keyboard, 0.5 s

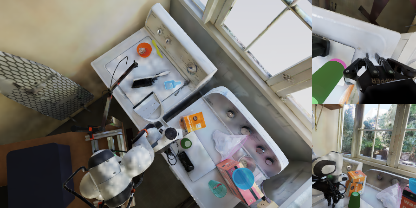R 84 1332 28, -1 100 -3, -78 1 62, 29. Camera 1345, 1 98 20, 100 -1 0

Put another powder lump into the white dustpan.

> r2 s1 x29
